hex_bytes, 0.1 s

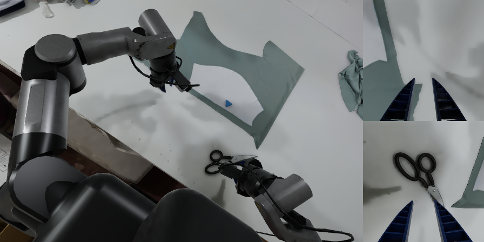R 370 782 22, 5 96 27, 35 -27 90, 38. L 103 806 340, 22 96 -17, -65 2 -76, 32. Camera 877, 19 95 24, 98 -20 0

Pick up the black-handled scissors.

8998358348C680B6D3A2776F7E77D67E17F783CB14
